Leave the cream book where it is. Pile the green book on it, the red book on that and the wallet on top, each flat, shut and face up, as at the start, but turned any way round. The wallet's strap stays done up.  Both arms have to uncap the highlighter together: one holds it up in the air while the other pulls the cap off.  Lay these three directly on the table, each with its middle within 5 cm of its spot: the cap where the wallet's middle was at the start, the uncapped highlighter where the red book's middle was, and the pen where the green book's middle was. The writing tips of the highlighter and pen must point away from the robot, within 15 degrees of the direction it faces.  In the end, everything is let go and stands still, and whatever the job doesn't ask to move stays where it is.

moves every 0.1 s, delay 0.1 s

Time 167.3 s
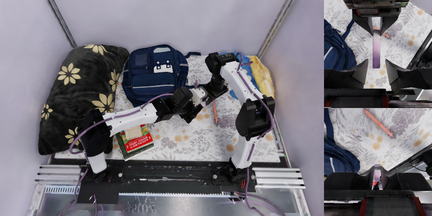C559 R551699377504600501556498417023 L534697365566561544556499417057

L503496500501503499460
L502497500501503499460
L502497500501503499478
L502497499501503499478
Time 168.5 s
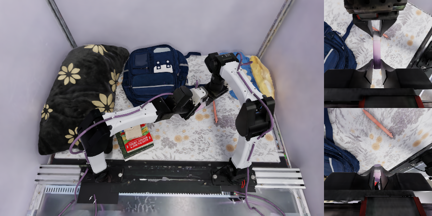C559 R551699377506600501557497418023 L534697365567561542554499416023

R537498540518505482490 L463539474486501520490
R536498540518505482490 L464537474486501520490
R540498543519506481490 L461540472485501521490
R542497546520506480490 L458542470484500523490
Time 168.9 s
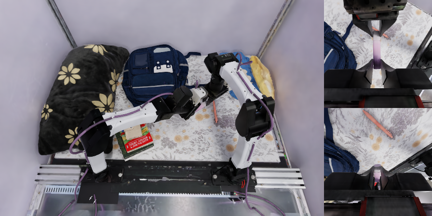C559 R551699377506600501557497418023 L534697365567561542553500415023

R545497548521507479490 L456544469483500524490
R545496548521507479490 L456544469483501524490
R547496549522507478490 L454546467483501524490
R547496549522507478490 L454546467483501524490
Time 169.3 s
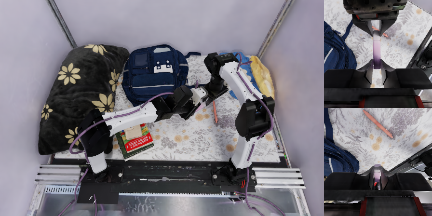C559 R552700378509600503557497418023 L533698364566563541553499415023

R542495545520507481490 L455545469484500523490
R525495527512504488490 L467530478490499516490
R515495519509503492490 L473525483492499513490
R511496515507502494490 L475522485493499512490
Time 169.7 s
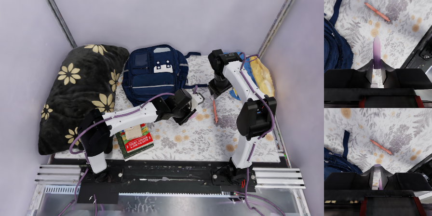C559 R563699387525595516552501415023 L526705359556576533552498415023

R509496513506502496490 L477520486494499510490
R507496510505502497490 L479519488495499509490
R506497509504502498490 L481517489496499508490
R506497508503502498490 L481517489496499508490
